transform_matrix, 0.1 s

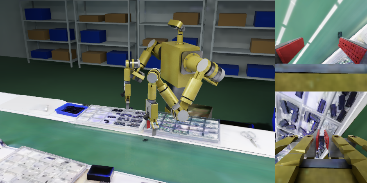R 396 -67 74, 1 1 -100, -21 -98 -2, 13. L 408 429 113, 0 -1 -100, -1 -100 1, 83. Camera 958 1672 870, -33 -88 -34, -94 35 0
right matrix: 0.978 -0.210 0.012 0.396 -0.210 -0.978 0.015 -0.067 0.009 -0.017 -1.000 0.074; gripper: 0.013
left matrix: 1.000 -0.007 -0.001 0.408 -0.007 -1.000 -0.009 0.429 -0.001 0.009 -1.000 0.113; gripper: 0.083

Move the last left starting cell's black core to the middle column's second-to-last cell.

right matrix: 0.993 -0.105 0.045 0.437 -0.107 -0.993 0.046 -0.045 0.040 -0.050 -0.998 0.067; gripper: 0.010
left matrix: 1.000 -0.008 -0.001 0.408 -0.008 -1.000 -0.008 0.429 -0.001 0.008 -1.000 0.113
